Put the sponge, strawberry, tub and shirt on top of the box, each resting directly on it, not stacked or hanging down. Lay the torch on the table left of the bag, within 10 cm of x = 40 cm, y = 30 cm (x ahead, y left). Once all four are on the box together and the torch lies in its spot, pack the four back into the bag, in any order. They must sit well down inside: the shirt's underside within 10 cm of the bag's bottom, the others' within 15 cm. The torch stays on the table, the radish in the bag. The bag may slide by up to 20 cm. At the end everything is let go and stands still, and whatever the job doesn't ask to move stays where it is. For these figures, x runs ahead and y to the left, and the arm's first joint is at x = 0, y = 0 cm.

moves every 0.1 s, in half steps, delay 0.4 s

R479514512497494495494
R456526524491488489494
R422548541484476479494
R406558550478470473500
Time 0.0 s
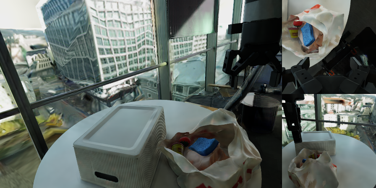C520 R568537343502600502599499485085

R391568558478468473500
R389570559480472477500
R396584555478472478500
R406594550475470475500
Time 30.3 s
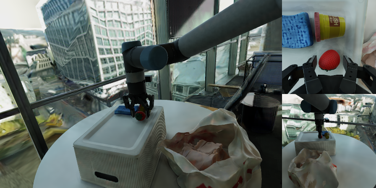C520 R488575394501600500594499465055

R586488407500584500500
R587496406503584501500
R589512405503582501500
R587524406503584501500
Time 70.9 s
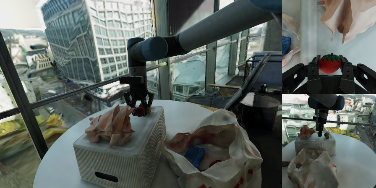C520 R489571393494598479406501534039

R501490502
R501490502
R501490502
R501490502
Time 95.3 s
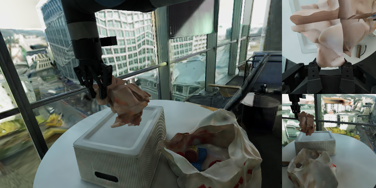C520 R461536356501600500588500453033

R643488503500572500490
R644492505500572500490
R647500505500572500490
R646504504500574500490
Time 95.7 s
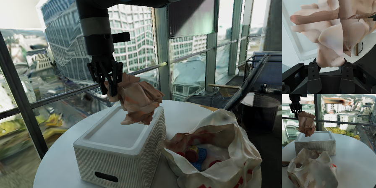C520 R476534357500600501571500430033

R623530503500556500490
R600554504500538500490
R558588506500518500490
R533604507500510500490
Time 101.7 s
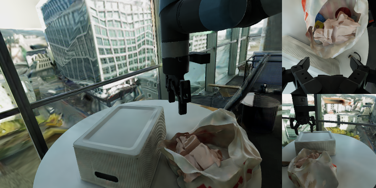C520 R521553357500600500515500401085

hold
hold
hold
hold
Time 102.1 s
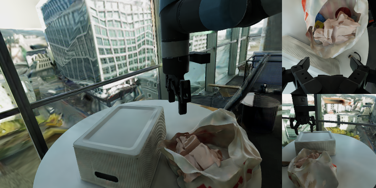C520 R521553357500600500515500401085

hold
hold
hold
hold
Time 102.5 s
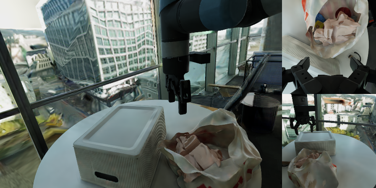C520 R521553357500600500515500401085

hold
hold
hold
hold
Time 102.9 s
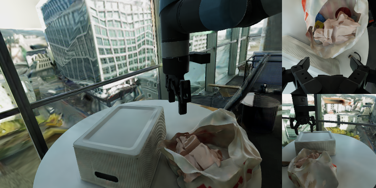C520 R521553357500600500515500401085

done
